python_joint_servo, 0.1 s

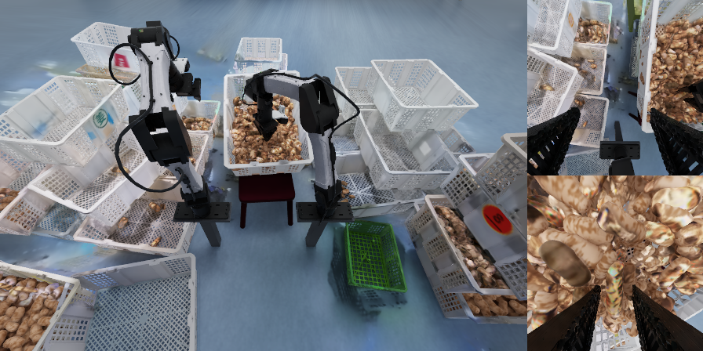R joints 37 114 100 -76 0 98, 303 -4 425, -1 -1 -100, -88 -47 1, 43. L joints 13 78 100 -85 7 10, 276 275 619, 47 -2 -88, 1 -100 2, 94. Camera -404 7 1039, 62 -1 -78, 0 -100 1
right.servo_j([0.639, 1.997, 1.750, -1.331, 0.006, 1.712])
right.gripper.move(0.043)
left.servo_j([0.223, 1.356, 1.745, -1.483, 0.124, 0.173])
left.gripper.move(0.094)

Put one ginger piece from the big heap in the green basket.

right.servo_j([0.639, 1.996, 1.739, -1.328, 0.010, 1.711])
right.gripper.move(0.042)
